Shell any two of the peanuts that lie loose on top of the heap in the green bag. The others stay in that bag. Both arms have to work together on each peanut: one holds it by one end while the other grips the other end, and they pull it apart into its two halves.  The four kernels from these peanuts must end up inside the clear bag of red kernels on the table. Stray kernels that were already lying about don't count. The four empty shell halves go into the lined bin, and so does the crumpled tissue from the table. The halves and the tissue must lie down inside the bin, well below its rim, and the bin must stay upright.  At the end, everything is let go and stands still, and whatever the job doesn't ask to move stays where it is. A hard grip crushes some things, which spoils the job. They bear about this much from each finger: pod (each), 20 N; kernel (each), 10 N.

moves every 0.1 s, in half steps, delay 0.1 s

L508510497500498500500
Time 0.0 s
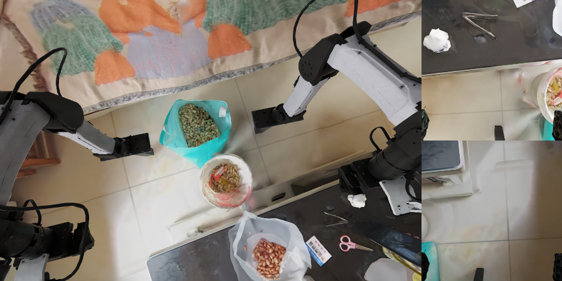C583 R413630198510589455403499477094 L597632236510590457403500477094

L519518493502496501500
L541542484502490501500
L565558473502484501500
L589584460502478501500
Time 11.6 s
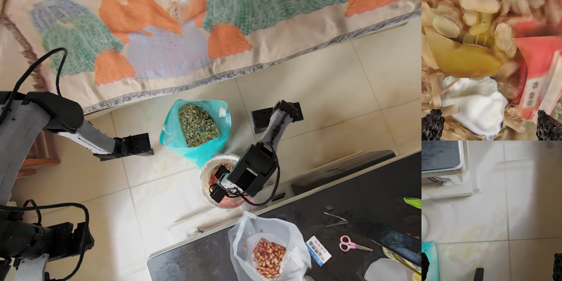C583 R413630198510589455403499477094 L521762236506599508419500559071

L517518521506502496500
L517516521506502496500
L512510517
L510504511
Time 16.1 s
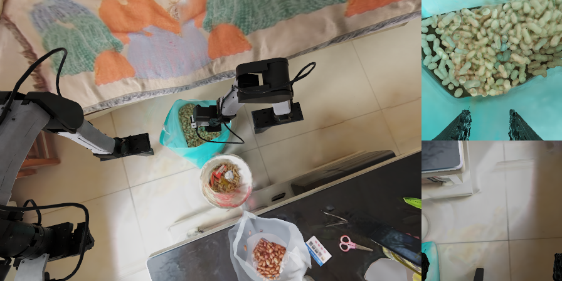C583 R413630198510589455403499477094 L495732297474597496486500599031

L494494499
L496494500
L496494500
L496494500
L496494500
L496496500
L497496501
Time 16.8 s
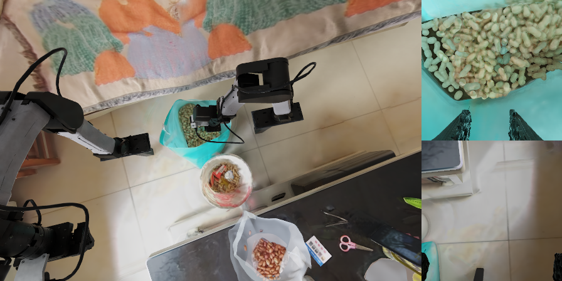C583 R413630198510589455403499477094 L495732297473596496486500599031

hold
hold
hold
hold
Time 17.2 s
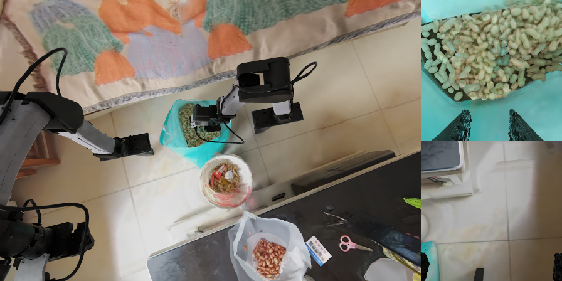C583 R413630198510589455403499477094 L494731297473596496486500599031

hold
L499506502501492498500
L498510504503486495500
L494522508506464492500
L492538512510446487500
L503564517517422477500
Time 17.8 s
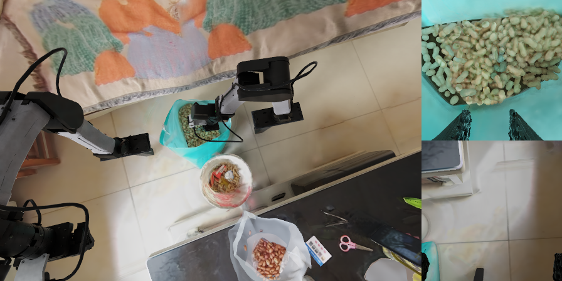C583 R413630198510589455403499477094 L491731298470595495478498597031

L513580519521404468500
L517584521525390465500
L518586522526384464500
L524594520523390464500
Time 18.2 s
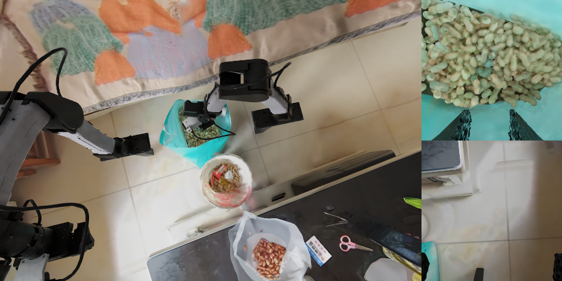C583 R413630198510589455403499477094 L485739302479598495440491579031

L531604519521400464500
L537618520518422466500
L539626520516442470500
L540622519514464475500
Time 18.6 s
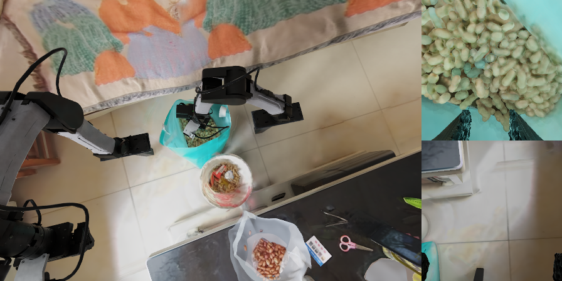C583 R413630198510589455403499477094 L481753303489599496411492544031

L534614516510478483500
L526588514508488488500
L520568514506494492500
L521544512506496492500
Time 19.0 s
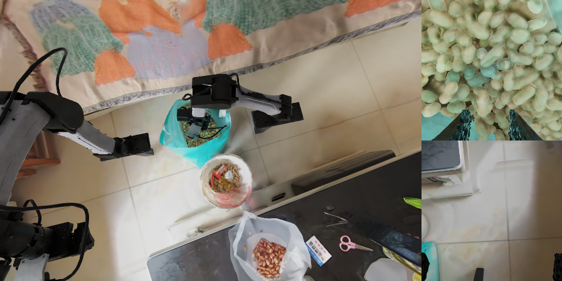C583 R413630198510589455403499477094 L483767304495600497406496534031

L524534509506498492500
L532528508507498490500
L534528507506498487500
L537530506506498487500
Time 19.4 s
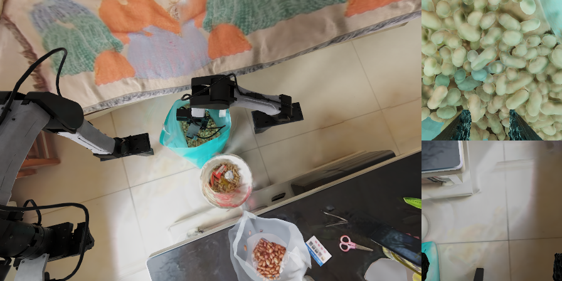C583 R413630198510589455403499477094 L481768305493600497406494533031

L537530506506498487500
L537526506506498487500
L527514504504500491500
L514504502
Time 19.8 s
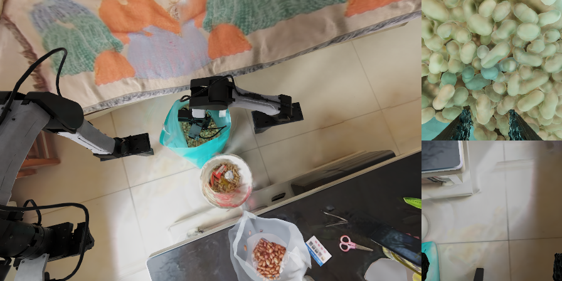C583 R413630198510589455403499477094 L484772306497600499405497533031

L509500500
L508500497
L508500497
L508500497
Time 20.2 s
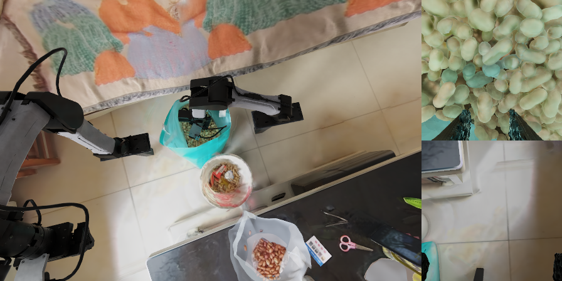C583 R413630198510589455403499477094 L485772306497600500405497533031

L507500499
L505500498
L504500500
hold
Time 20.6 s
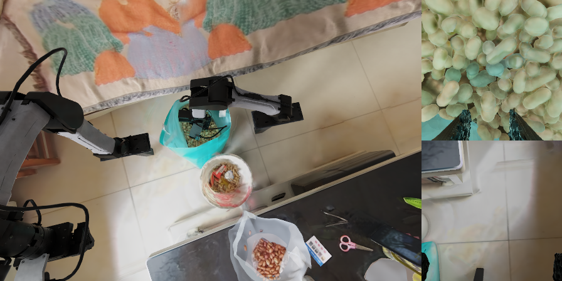C583 R413630198510589455403499477094 L486772306498600500405498533031

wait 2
L500506500
L502514501
L500528504499502497500
L497540505
L492538507
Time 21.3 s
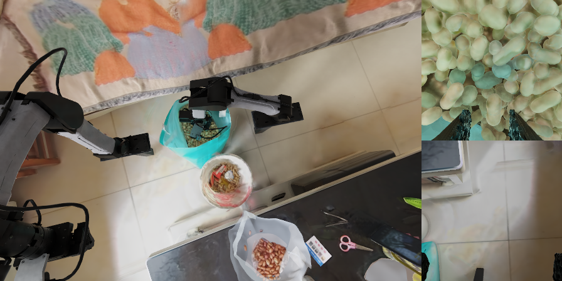C583 R413630198510589455403499477094 L487775306500600500405500533031

L495532506500502500500
L492526507
L490524507499502502500
L490520507
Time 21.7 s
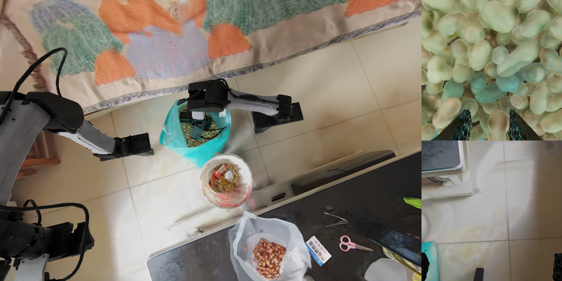C583 R413630198510589455403499477094 L488780306502600500406502533031

L492516507
L491508505
L491506505
L491506505499502502495
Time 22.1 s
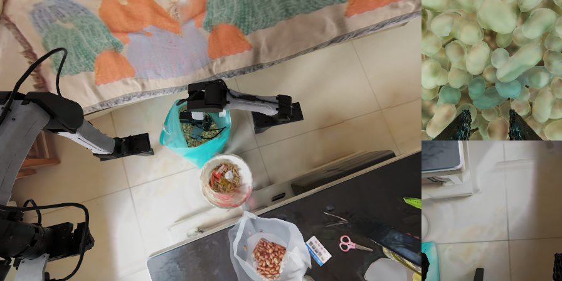C583 R413630198510589455403499477094 L488782306503600500406503533031

L491506505499502502495
L494506504499500502495
L496506503
L496506503
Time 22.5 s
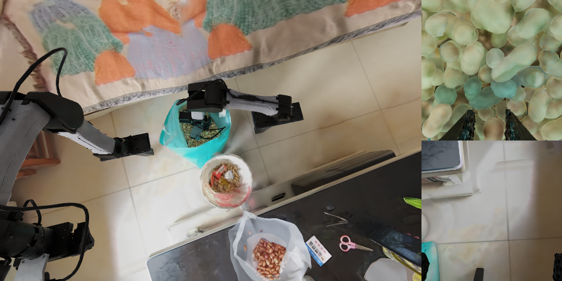C583 R413630198510589455403499477094 L487782307502600500406502533024

L499506502
L499506502
L499504502
L499504502499500502495
L499504502499500502495
L499504502500500500495
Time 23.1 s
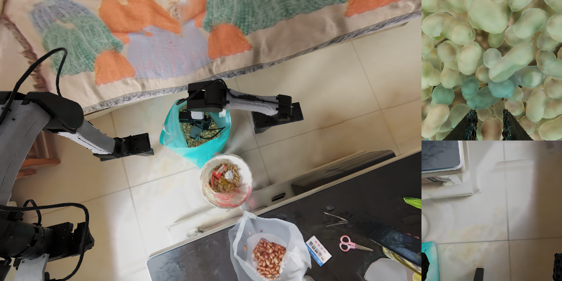C583 R413630198510589455403499477094 L486782307502600500406502533020

L502504501500500500495
L504504502500500500495
L504504500500500500495
L506504501
